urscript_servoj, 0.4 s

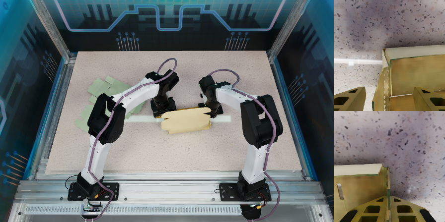R joints 20 111 73 -46 2 12, 345 -182 14, 9 1 -100, 15 -99 0, 0. L joints -38 125 103 -63 9 -47, 330 14 59, -3 -17 -98, 15 -97 16, 49. Camera -167 7 946, 50 0 -86, 0 -100 0
servoj([0.3490, 1.9385, 1.2675, -0.8046, 0.0340, 0.2142]) # right
rq_move(254) # right
servoj([-0.6596, 2.1734, 1.7961, -1.1069, 0.1589, -0.8180]) # left
rq_move(120) # left

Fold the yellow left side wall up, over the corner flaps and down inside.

servoj([0.3539, 1.9398, 1.2693, -0.8027, 0.0285, 0.2155]) # right
rq_move(255) # right
servoj([-0.6419, 2.0988, 1.7239, -1.0313, 0.2379, -0.8074]) # left
rq_move(117) # left
